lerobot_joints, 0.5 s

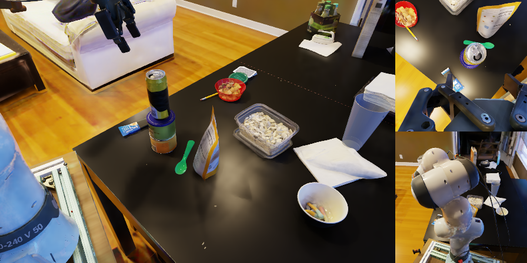R joints 19 -26 25 -147 -10 127 -94, 342 251 347, 27 -19 -94, -61 -79 -1, 87. Camera 149 -391 623, 38 64 -67, 85 -52 -1
{"j1.pos": 19.1, "j2.pos": -26.1, "j3.pos": 25.1, "j4.pos": -146.8, "j5.pos": -9.8, "j6.pos": 127.0, "j7.pos": -93.9, "grip.pos": 100}

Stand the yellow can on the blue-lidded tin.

{"j1.pos": 21.8, "j2.pos": -28.9, "j3.pos": 25.2, "j4.pos": -144.5, "j5.pos": -7.0, "j6.pos": 120.8, "j7.pos": -94.8, "grip.pos": 100}
